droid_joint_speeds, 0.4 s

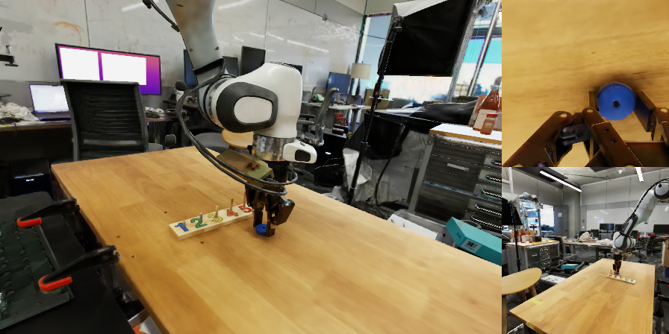R joints -15 32 -2 -124 4 156 -14, 530 -163 15, -1 0 -100, 9 100 0, 38. Camera 124 -517 336, 66 68 -32, 73 -68 8

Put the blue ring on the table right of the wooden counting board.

[0.00, 0.00, 0.00, 0.00, 0.00, 0.00, 0.00, 0.92]
